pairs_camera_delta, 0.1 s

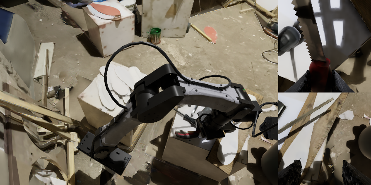R 436 123 594, 7 16 98, 98 16 -10, 50. L 236 156 690, -14 54 83, 18 84 -51, 25. Camera 704, 0 -58 -81

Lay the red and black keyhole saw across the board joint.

R: position x=+0 y=+0 z=+0 grip=+1 | L: position x=+0 y=+9 z=+15 rotation rx=+0.6 ry=+0.7 rz=+1.3 grip=-25
